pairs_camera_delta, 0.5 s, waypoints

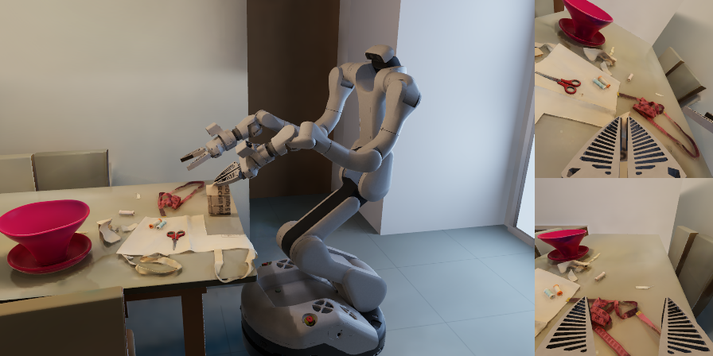R -350 -62 2110, -84 51 -18, -36 -30 88, 119. L -188 14 1879, -83 48 30, -19 -73 66, 8. Base. Camera 813, 0 -94 -34

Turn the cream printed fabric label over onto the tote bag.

R: position x=+0 y=+0 z=+0 rotation rx=+0.0 ry=+0.0 rz=-0.1 | L: position x=+24 y=+124 z=-56 rotation rx=+17.6 ry=-1.3 rz=+3.3 grip=-8 | base forward=+0 left=+0 turn_left=+0.0
